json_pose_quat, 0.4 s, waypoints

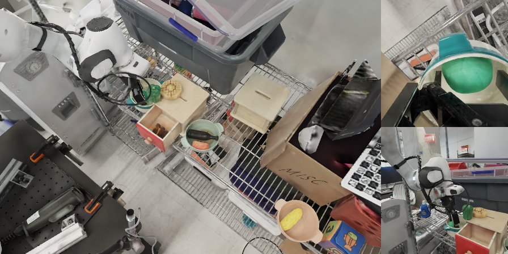R 677 54 41, 9 -14 -99, 54 84 -7, 72. Camera 365 -455 891, 34 30 -89, 64 -77 -1
{"arm": {"position": [0.677, 0.054, 0.041], "rotation": [0.064, 0.280, 0.956, -0.055], "gripper": 0.072}}

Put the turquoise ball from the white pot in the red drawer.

{"arm": {"position": [0.681, 0.052, 0.036], "rotation": [0.071, 0.278, 0.956, -0.058], "gripper": 0.018}}
